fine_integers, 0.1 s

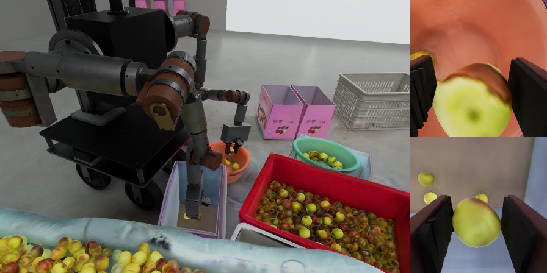R 451 -192 202, -1 0 -100, 35 -94 -1, 34. L 431 246 172, -7 -27 -96, -52 -81 27, 45. Base. Camera 742 -723 952, -35 75 -56, 90 43 0
45079,-19179,20236,-30873,-5512,65,3398,43101,24619,17159,27434,-7864,108,4467,0,0,0

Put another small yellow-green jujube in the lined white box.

44985,-19205,19132,-30862,-5504,75,2782,42228,24554,16547,27413,-7827,-10,3863,-8,9,7
